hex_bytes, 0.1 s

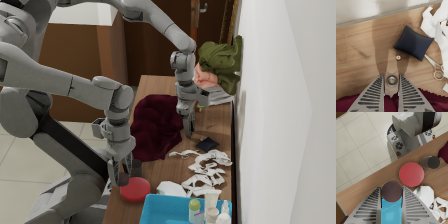R -155 1102 1144, 0 100 0, 56 0 83, 54. L 93 1245 1566, 10 99 -4, -34 0 -94, 37. Camera 1261, 0 59 81, 100 0 0

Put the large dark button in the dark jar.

800800800800800800AA18008008008028047F6B7C
